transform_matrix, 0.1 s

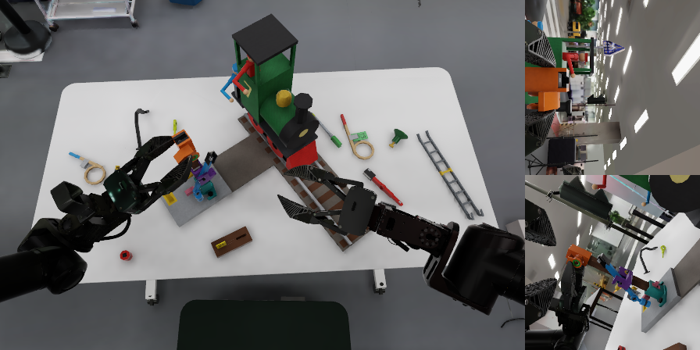R 390 -44 259, 40 90 -17, -85 30 -43, 40. L 467 151 263, 56 -79 26, -82 -58 0, 48. Camera 161 -12 856, 39 1 -92, 0 -100 -1
right matrix: 0.334 -0.854 0.399 0.390 -0.316 0.297 0.901 -0.044 -0.888 -0.427 -0.171 0.259; gripper: 0.040
left matrix: -0.154 -0.816 0.557 0.467 0.211 -0.577 -0.789 0.151 0.965 -0.003 0.261 0.263; gripper: 0.048

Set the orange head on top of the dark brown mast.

right matrix: 0.335 -0.854 0.399 0.390 -0.316 0.297 0.901 -0.044 -0.888 -0.428 -0.170 0.259; gripper: 0.041
left matrix: -0.154 -0.816 0.557 0.468 0.212 -0.578 -0.788 0.150 0.965 -0.003 0.262 0.261; gripper: 0.003
